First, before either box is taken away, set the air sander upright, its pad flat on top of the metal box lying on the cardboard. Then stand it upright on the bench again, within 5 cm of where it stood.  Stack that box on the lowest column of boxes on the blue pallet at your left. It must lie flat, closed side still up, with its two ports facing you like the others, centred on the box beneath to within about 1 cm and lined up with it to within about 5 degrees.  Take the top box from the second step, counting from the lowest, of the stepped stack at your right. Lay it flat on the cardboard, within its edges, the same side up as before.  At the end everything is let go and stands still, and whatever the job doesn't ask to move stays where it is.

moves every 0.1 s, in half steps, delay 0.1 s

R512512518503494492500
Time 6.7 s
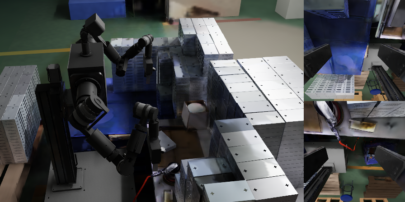C535 R497796536501600500514500401087e466768501 L487797740494600498514499401086e445767752

R524524529504488486500
R542542552505482476500
R555554572508476469500e465516489
R557560576508474467500e457520488
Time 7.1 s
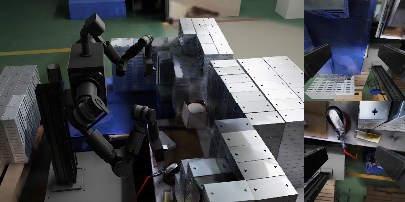C535 R504803546515599506525502403087e462770501 L487797740494600498514499401086e445767752

R557564572509474465500
R556572564507482475500
R554580551504490484500
R542564536501494492500
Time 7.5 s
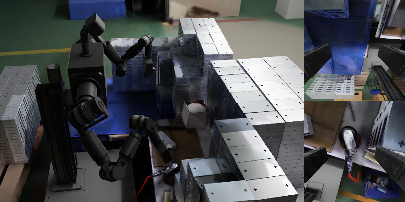C535 R517817561534593515541500409087e454774501 L487797740494600498514499401086e445767752

R526548520
R515522506
R504506497
R501500494
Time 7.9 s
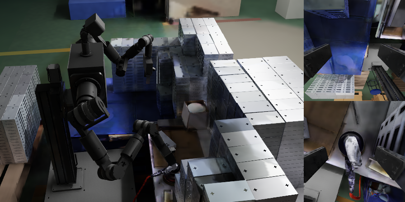C535 R521826566535592517543500410087e454776504 L487797740494600498514499401086e445767752

R501500494
R501500494
R501500494
R501500496
R507518505
R513536512
R514540514
R513540510
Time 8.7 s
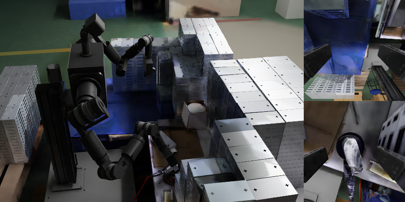C535 R524830567536592516542500409087e454776505 L487797740494600498514499401086e445767752

R513540508
R513540508e510496503
R513536508e512494502
R514532504
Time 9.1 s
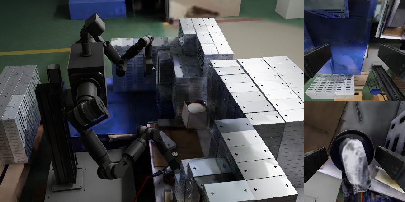C535 R526839569535592516543500410087e454777506 L487797740494600498514499401086e445767752

R506518503500500500475
R502504502500500500475
R500500500500500500490
R500500500500500500490
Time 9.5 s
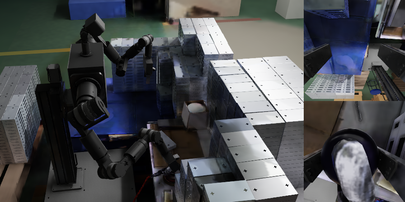C535 R527842569535592516543500409073e455777507 L487797740494600498514499401086e445767752

R500500500500502500489
hold
hold
hold
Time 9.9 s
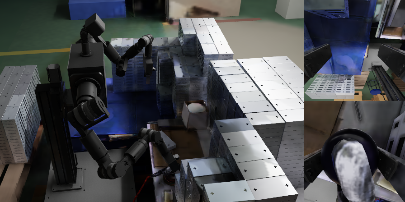C535 R527842569535592516542499409073e455776507 L487797740494600498514499401086e445767752

hold
R499472504
R499444510
R495424540
R491414567
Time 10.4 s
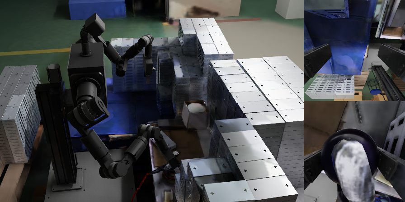C535 R526833572534593515542499409073e458776511 L487797740494600498514499401086e445767752

R485442599
R483476615
R480492624
R480494624
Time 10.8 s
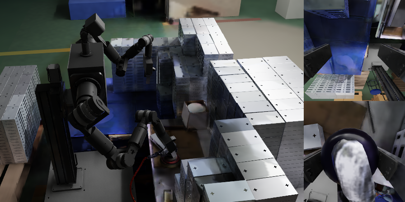C535 R522826595534593515542499409073e465775527 L487797740494600498514499401086e445767752

R480494624
R480494622
R480494624
R480494624e517458597
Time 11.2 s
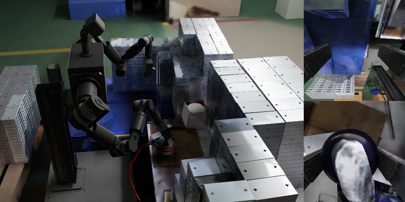C535 R518826617535593515542499409073e467772545 L487797740494600498514499401086e445767752

R481504611e515456583
R486512593
R487524567
R489530551
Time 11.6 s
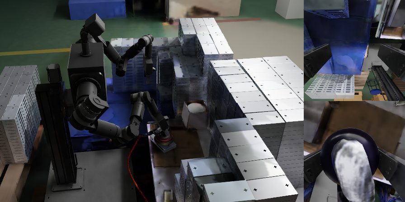C535 R515828638535593515542499409073e469765562 L487797740494600498514499401086e445767752

R495518524e506484517
R497502508e514488500
R504496501
hold
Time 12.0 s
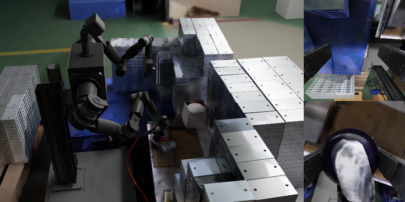C535 R514831642535592515542499409073e468763566 L487797740494600498514499401086e445767752

hold
hold
R500508502
R500514500
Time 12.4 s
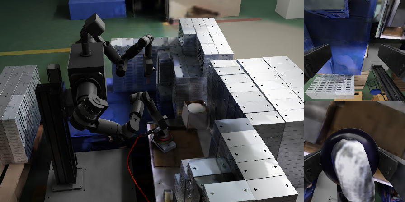C535 R514831642535592515542499409073e469763565 L487797740494600498514499401086e445767752

R500518500
R500518500e513490496
R500510500500500500514e517488496
R502502498500498500513
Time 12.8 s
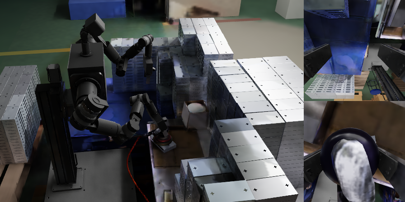C535 R514834643535592516542500409077e469762565 L487797740494600498514499401086e445767752

R500500498500498500506
hold
hold
hold
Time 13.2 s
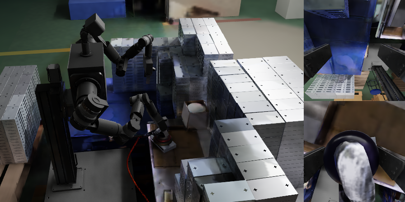C535 R514834643535592517543500410085e470762565 L487797740494600498514499401086e445767752

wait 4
R500500500500500500476
R500500500500500500476
R500500500500500500490
R502500500500502500490
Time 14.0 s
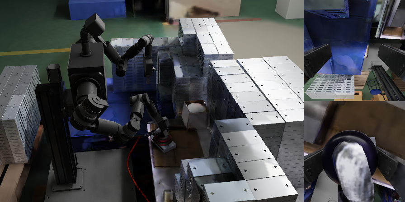C535 R514834643535592516543500410073e470762565 L487797740494600498514499401086e445767752

R500500500500500500489
R502474488
R505448476
R515458433 L509506477501502494500
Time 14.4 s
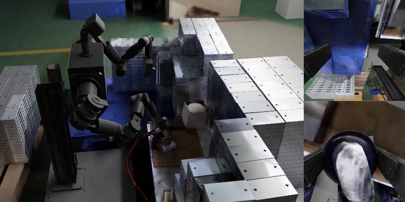C535 R514831641535593516543499410073e472762561 L487797740494600498514499401086e445767752

R520478396e536512398 L518514454500504488500e495504505
R524498376e525514384 L531524419499508480500e492512497
R527506374 L540532398501510474500
R522508376 L543538387502512472500
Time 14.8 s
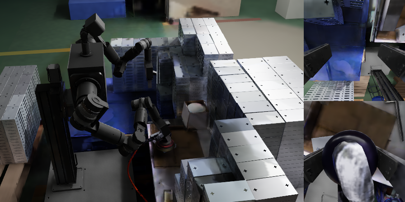C535 R518827617534592516544500410073e476765539 L494802724508600498509497400086e444770750

R524508376 L543538387500512472500
R524508378 L545540387500512472500
R522508378 L547542389500512472500
R522510382 L547546391499510474500
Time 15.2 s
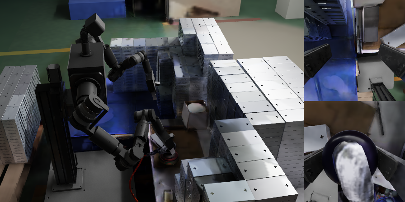C535 R522829594534593516544499410073e474766519 L502809703526596497501497400086e442775741

R521514386 L547548391499508476500
R515528415 L547550391501508478500e481526429
R512540441 L548552393501508478500e478526422
R507542463 L548554393499508478500
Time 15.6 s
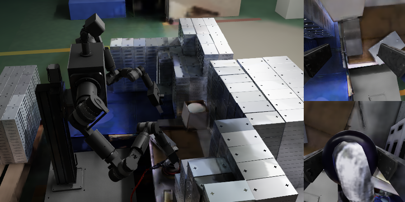C535 R526835573534593516543500410073e467765501 L514821677545589495493497400086e440780728

R505542474 L548556395501510478500
R503534490 L547554401501508480500
R500524498 L545552405499508480500e484504425
R500512500500500500514 L531536431500506486500e480504437
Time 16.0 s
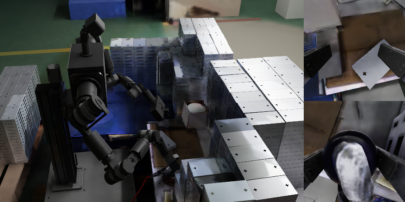C535 R527841569534593516543499410073e465766499 L524831659556582492488499401086e439781718

R500504502500500500514e495508507 L518524456499504492500
R502500500500500500506 L511508481
L503502496
hold
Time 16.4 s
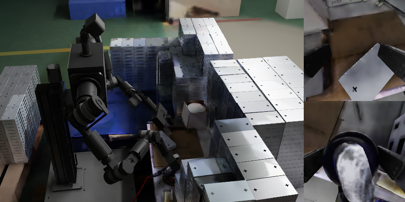C535 R527842569535592516543500410086e464767499 L527836651560579490485499401086e437781710

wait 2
R490476497 L519514494500500498500
R481450491 L538528491501500496500
R472422480 L550534486499500492500
R465404475 L556540485499500492500
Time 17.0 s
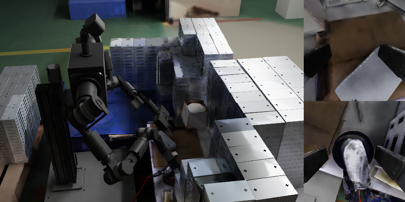C535 R523832568535592516543500410086e463765496 L534842650563577490485500401086e440778707

R474430470490492487500 L546540488499500494500
R484460468481484473500 L536536491
R484478468476478469500 L513534492
R486482466474476466500e452516480 L499528492e502494486
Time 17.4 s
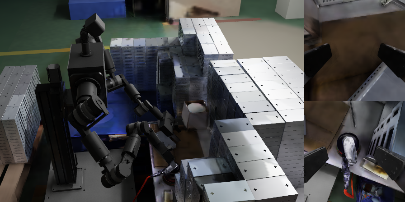C535 R519821563546588512549486414086e460763491 L541849648565575490486499401086e444774703

R487486464474476464500e436522478 L484516486e491504491
R487490464476478465500 L474504480
R487490464474476464500 L467498473
R485490464476476465500 L465500471
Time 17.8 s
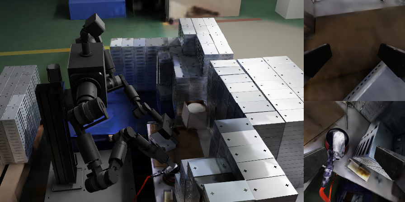C535 R517818555566574506556456430086e446767486 L537852645565575490486500401086e443774701

R483490463476478467500 L463500473
R487488462472476466500 L461500475
R489486464472476464500 L461502477
R488486466474474464500 L463502477
